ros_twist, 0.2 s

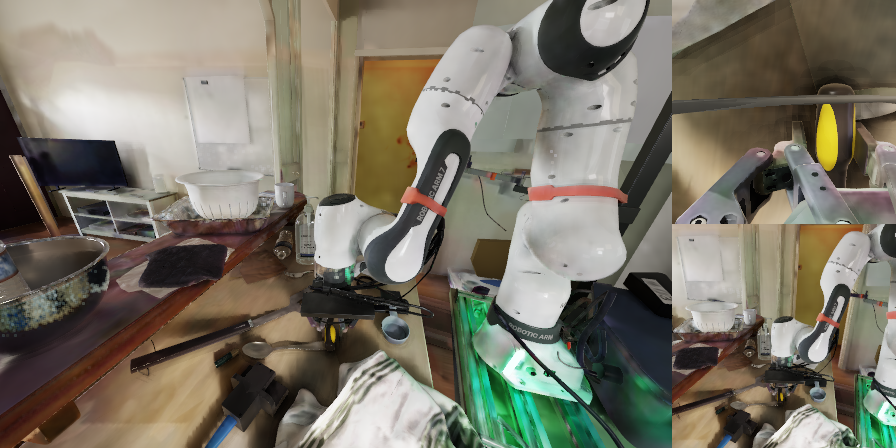R 404 167 17, 0 0 -100, 93 37 0, 39. Camera 255 544 473, 35 -86 -38, -92 -39 4

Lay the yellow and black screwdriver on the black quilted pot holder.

twist: {linear: {x: 0.001, y: 0.000, z: 0.002}, angular: {x: 0.00, y: 0.00, z: 0.00}}
gripper: {position: 0.039}
